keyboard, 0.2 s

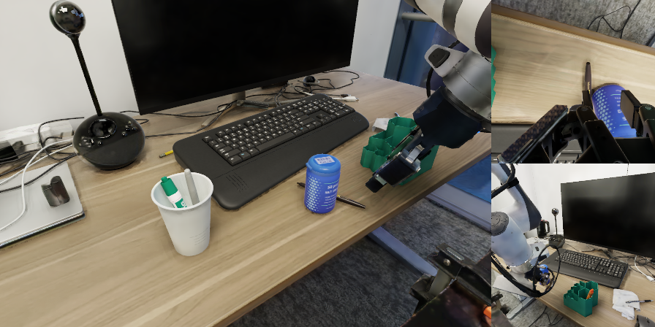R 208 292 396, -41 88 23, -60 -7 -79, 36. Camera 368, -2 54 84, 100 4 0

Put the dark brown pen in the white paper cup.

> d1 f5 i1 q1 x1
